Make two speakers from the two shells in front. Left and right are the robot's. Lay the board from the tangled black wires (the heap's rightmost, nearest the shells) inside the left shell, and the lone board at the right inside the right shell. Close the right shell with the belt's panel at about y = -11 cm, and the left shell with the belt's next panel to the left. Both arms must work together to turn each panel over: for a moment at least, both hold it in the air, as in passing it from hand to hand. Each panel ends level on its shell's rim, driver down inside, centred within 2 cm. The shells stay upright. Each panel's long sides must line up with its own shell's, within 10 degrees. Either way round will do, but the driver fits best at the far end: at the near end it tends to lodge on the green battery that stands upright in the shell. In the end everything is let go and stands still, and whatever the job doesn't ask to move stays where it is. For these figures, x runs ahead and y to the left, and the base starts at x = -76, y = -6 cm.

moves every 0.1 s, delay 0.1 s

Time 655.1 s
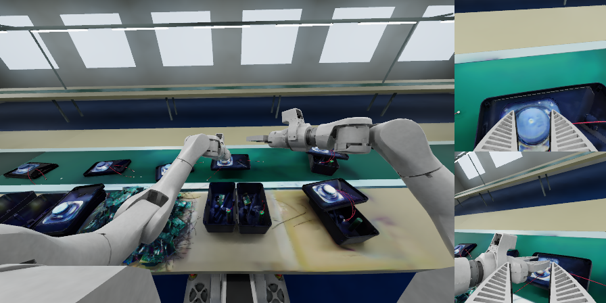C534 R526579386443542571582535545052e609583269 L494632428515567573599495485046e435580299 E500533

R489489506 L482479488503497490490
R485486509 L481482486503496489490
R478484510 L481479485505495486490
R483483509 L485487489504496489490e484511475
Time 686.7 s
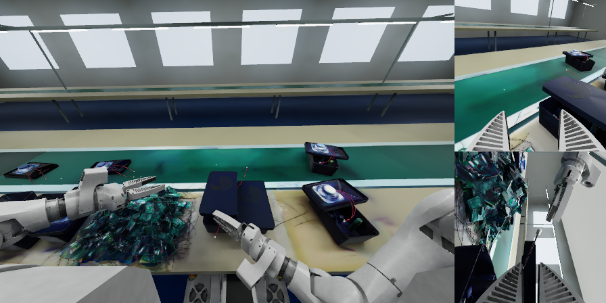C534 R486623322421500561499400498020e617570274 L429605348565534568575487435072e390559207 E500533

R499511498e500512481
R503517496
R502514496
R500507499502499501490
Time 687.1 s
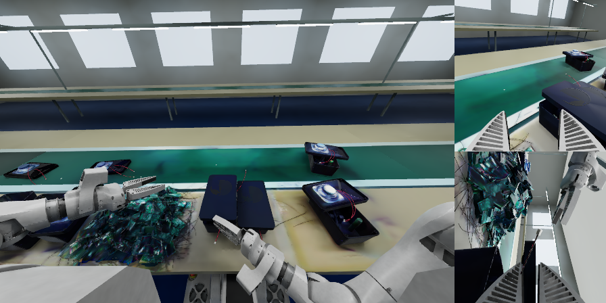C534 R486628321421499561499400496020e617574270 L429605348565534568575487435072e390559207 E500533

R500505499e500506487
R500505500e502506485
R502508496
R502508498
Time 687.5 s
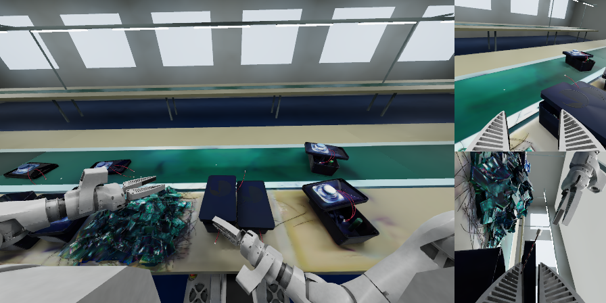C534 R485630321420498560500400496020e616576266 L429605348565534568575487435072e390559207 E500533

R501503500
R500500500e501503490
Re501503491
R501501497
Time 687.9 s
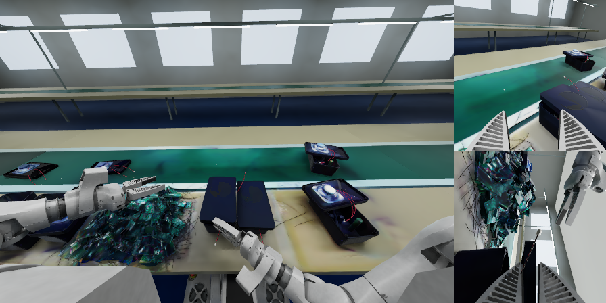C534 R485632322420497560500400495020e616578265 L429605348565534568575487435072e390559207 E500533

hold
hold
hold
hold
